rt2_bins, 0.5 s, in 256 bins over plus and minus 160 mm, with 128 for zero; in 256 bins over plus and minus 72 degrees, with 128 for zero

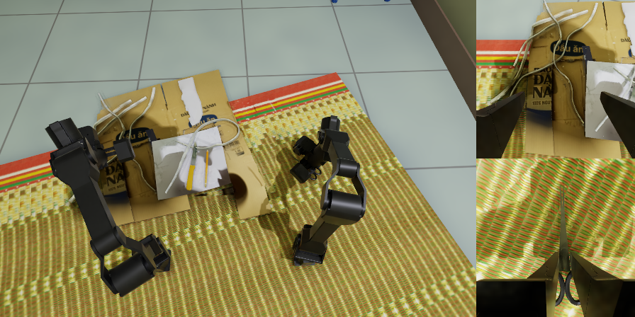R 304 -282 35, 17 13 -98, 66 -75 1, 10. L 270 361 225, 56 17 -81, 29 -96 0, 86. Camera -123 -16 928, 46 -2 -89, -4 -100 0

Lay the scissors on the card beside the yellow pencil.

0 128 130 137 128 128 127 245 128 128 128 128 128 128 0
